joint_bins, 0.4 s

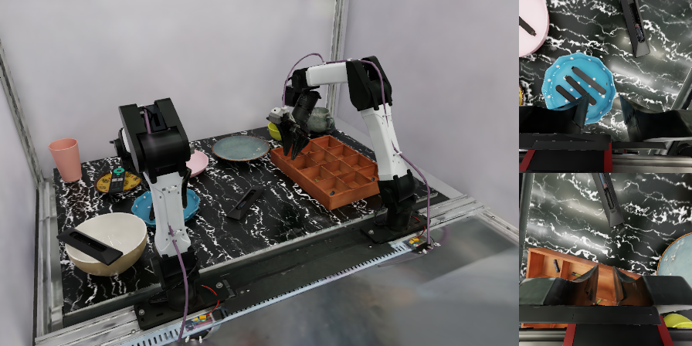R joints 10 120 102 -81 -39 -104, 356 -163 107, -22 60 -77, 94 35 0, 27. L joints 2 87 53 -38 42 63, 298 225 83, 25 -66 -70, -93 -37 2, 62. Camera -633 421 705, 78 -37 -51, -44 -90 0

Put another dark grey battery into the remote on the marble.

103 134 141 119 144 120 84 128 128 128 128 128 128 188
